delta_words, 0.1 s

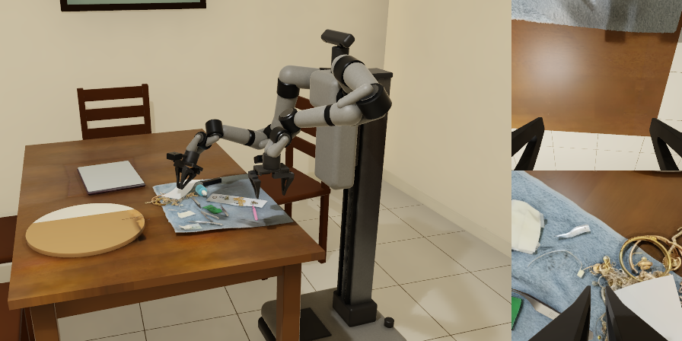R -281 752 1892, -32 84 -44, -80 1 60, 12. L 48 675 1631, -2 100 -1, 94 2 35, 89. Camera 819, 0 34 94, 100 0 0

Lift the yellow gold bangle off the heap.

R left 37 down 4 near 16 tipaway 2 cw 6 tipright 1 close 1
